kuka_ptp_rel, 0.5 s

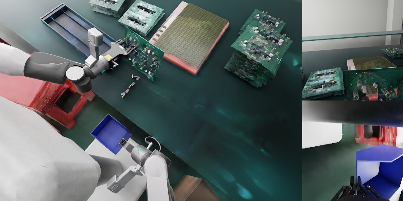R joints -21 44 -28 -123 -76 -47 39, 161 -45 -13, 1 61 -79, 1 79 61, 4. L joints -28 51 78 -106 -48 -18 54, 491 181 122, 99 -5 -16, -6 -100 -2, 37. Camera 156 -191 701, 29 22 -93, 60 -80 0

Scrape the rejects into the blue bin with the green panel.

R: PTP_REL {A1 8.10, A2 -10.72, A3 -7.95, A4 8.20, A5 -2.16, A6 0.32, A7 8.36}
R: GRIP(0.0)
L: PTP_REL {A1 3.44, A2 -3.83, A3 -0.82, A4 5.44, A5 3.14, A6 -2.51, A7 1.55}
L: GRIP(0.0)
